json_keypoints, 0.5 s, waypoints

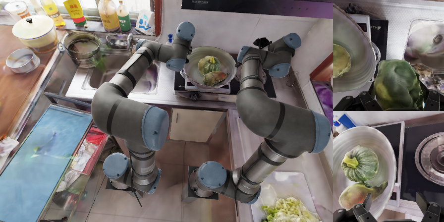R 621 -409 280, 32 34 -88, 12 -94 -32, 87. L 629 -15 331, 50 10 -86, -11 99 5, 80. Camera -188 -9 1055, 51 2 -86, 8 -100 2
{"right": {"points": [581.9, -450.2, 385.7, 614.2, -358.4, 297.2, 627.0, -459.2, 262.5]}, "left": {"points": [568.1, -27.1, 433.9, 623.1, 34.2, 333.3, 634.2, -65.0, 328.5]}}

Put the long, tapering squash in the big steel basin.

{"right": {"points": [582.0, -450.4, 385.5, 614.3, -358.5, 297.1, 626.9, -459.5, 262.2]}, "left": {"points": [533.7, -101.5, 426.3, 604.1, -72.7, 328.7, 590.4, -130.8, 320.3]}}
